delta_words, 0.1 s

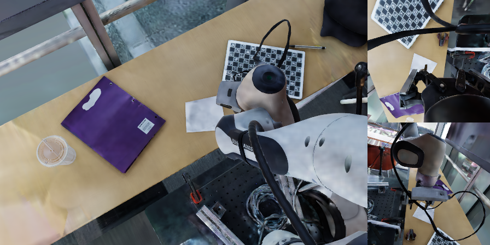R 177 876 250, 0 100 6, 52 5 -85, 72. Camera 989, 0 97 25, 100 0 0

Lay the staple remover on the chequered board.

R right 57 down 10 away 19 tipnear 3 ccw 7 close 1
